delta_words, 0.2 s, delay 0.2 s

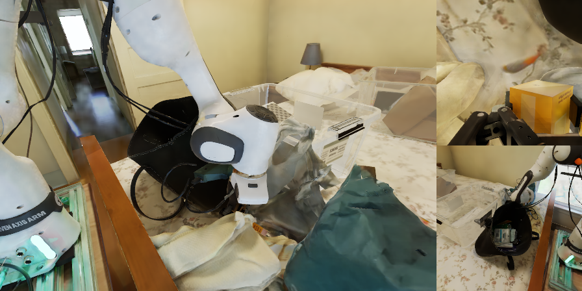R 21 500 440, -17 98 8, 63 5 77, 57. Camera 544, -2 49 87, 100 5 0

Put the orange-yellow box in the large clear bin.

R left 1 up 57 away 13 tipright 1 close 40
